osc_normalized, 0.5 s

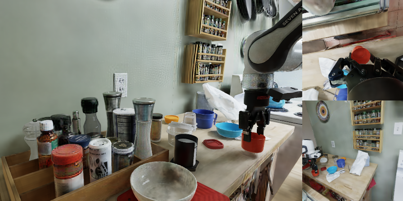R 244 124 61, -7 2 -100, 20 98 0, 72. Camera 42 780 292, 73 -66 -19, -66 -75 3

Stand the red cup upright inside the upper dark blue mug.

[0.258, -0.116, 0.304, -0.008, -0.005, 0.260, 0.27]
